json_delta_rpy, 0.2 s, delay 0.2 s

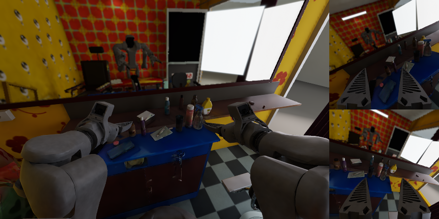R 327 -217 302, 92 3 -38, 15 -94 30, 119. L 331 237 304, 93 3 -38, -10 -94 -33, 119. Base. Camera -115 24 614, 86 0 -51, 0 -100 0

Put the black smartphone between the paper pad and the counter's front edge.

{"base": {"forward": 10.3, "left": -1.7, "turn_left": -0.3}}
